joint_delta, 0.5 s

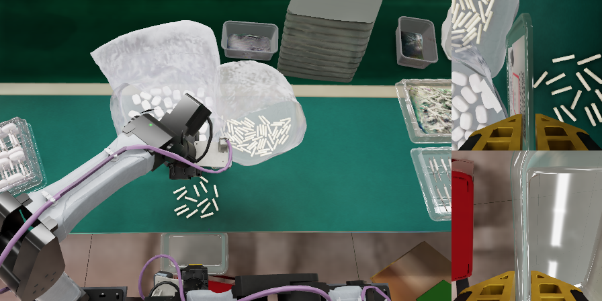R joints 91 130 69 -29 30 1, 73 50 -71, 49 1 -87, 87 0 49, 7. L joints -39 103 83 -51 7 51, 304 41 132, 18 -29 -94, -98 0 -19, 5. Camera 8 4 869, 40 -4 -91, -1 -100 3

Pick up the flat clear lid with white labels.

R500500500500500500496 L502522511507513504495
